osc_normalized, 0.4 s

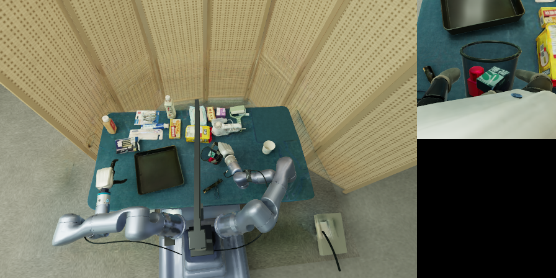R 405 -73 158, -2 66 -75, 100 1 -1, 81, tips 1 79 140, -6 149 146, -16 79 90, -33 76 77, -52 81 74. L 300 440 214, 63 -48 -61, 78 37 51, 103, tips 3 53 158, 8 145 159, 23 70 97, 37 78 83, 50 83 70. Camera -106 -13 1333, 47 -3 -88, -3 -100 2

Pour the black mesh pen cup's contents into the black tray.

[-0.033, 0.348, 0.016, -0.268, -0.039, 0.377, 0.33, 0.000, 0.000, 0.000, 0.000, 0.000, 0.000, 0.000, 0.000, 0.000, 0.000, 0.000, 0.000, 0.000, 0.000, 0.000, 0.000, 0.000, 0.000, 0.000, 0.000, 0.000, -1.00, 0.000, 0.000, 0.000, 0.000, 0.000, 0.000, 0.000, 0.000, 0.000, 0.000, 0.000, 0.000, 0.000, 0.000, 0.000]
